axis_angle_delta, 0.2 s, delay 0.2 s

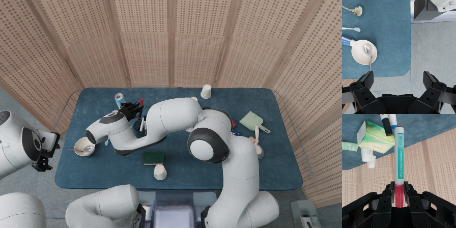R 502 197 260, 78 -44 -44, 53 84 9, 16. L 187 519 310, 1 -1 -100, -100 1 -1, 85. Camera -98 -4 1145, 53 3 -85, 4 -100 -1

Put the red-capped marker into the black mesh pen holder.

right position: -0.4 1.5 -2.7; rotation: -0.83 -0.11 0.55 8.2; gripper: 0.0
